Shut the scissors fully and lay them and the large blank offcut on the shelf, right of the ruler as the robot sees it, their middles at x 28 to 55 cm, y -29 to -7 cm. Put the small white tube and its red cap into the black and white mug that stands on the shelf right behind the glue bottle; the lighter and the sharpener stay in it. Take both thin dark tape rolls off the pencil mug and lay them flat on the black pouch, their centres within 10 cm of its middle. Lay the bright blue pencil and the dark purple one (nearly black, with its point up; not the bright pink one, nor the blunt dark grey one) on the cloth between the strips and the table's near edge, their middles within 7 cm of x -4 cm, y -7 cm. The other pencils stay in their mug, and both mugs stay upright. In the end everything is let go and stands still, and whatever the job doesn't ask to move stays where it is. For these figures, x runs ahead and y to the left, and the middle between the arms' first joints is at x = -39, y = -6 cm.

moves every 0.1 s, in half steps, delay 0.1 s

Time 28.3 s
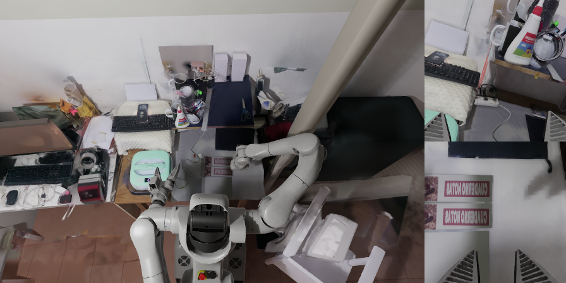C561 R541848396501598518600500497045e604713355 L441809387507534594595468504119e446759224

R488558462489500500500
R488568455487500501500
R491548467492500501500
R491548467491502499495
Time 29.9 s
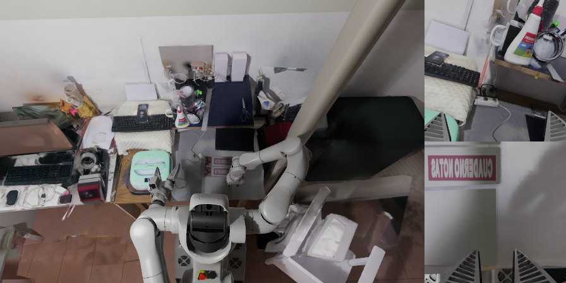C561 R536873379500600502600500497040e598730361 L441809387507534594595468504119e446759224

R497514493
R500510494e503518497
R502508495e506514493
R502506495
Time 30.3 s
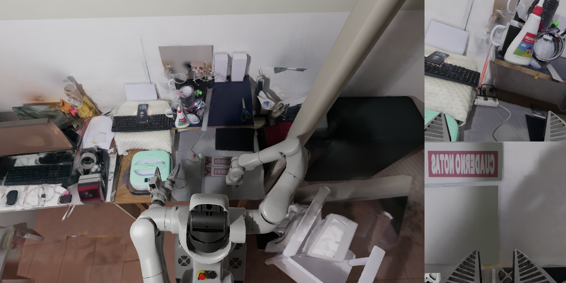C561 R535874379500600501600500496040e598732361 L441809387507534594595468504119e446759224

R502504495
R503504497
R503504497
hold
hold
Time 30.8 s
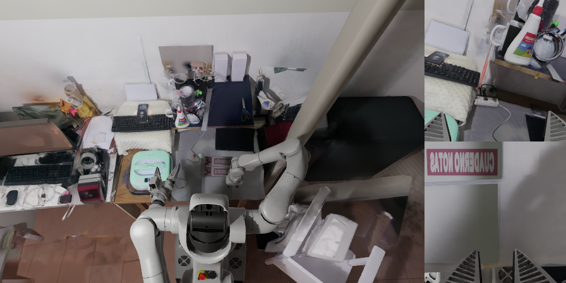C561 R535875378500600501600500497040e597734361 L441809387507534594595468504119e446759224

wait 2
R501526513
R501552523
R495568526498498501500
R495570524498496501500
R493552516e486550497
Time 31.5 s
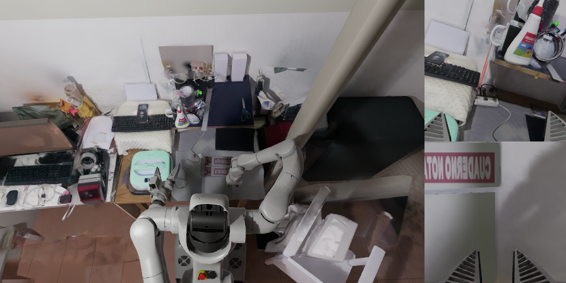C561 R537886384501600501600499497040e594740362 L441809387507534594595468504119e446759224

R492536506e495540493
R499532498
R500530500
R494526500
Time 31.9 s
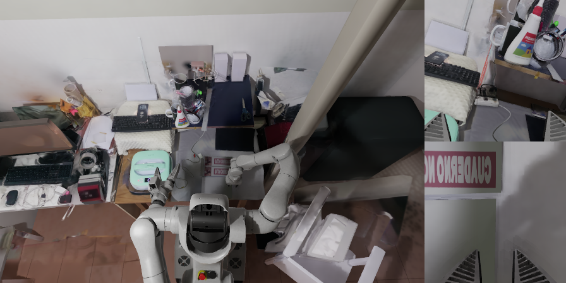C561 R537893385501600501600499497040e592747362 L441809387507534594595468504119e446759224

R493518499
R493512499
R493508499
R491508499
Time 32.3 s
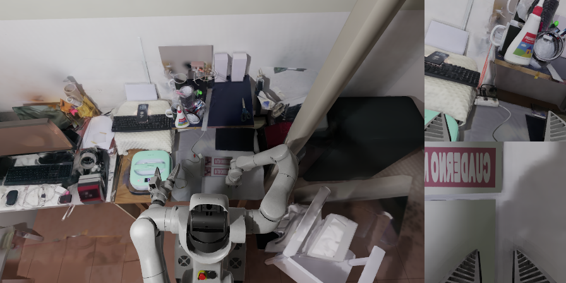C561 R537896385501600501600499498040e591749362 L441809387507534594595468504119e446759224

R491504499499498503495
R491502499499498503495
R494500500501500502490
R497500499500500500490
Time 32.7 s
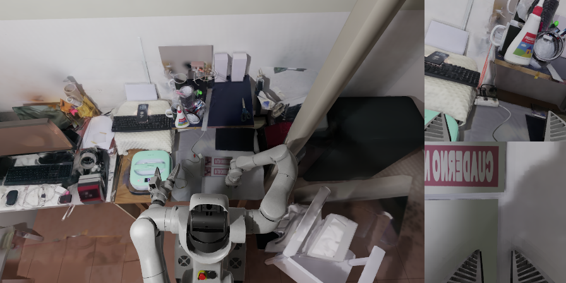C561 R536896385500600500600500498031e591749362 L441809387507534594595468504119e446759224

R497502499500500500490
R499502498500500500490
R499502498500500500490
R500504500500500500491
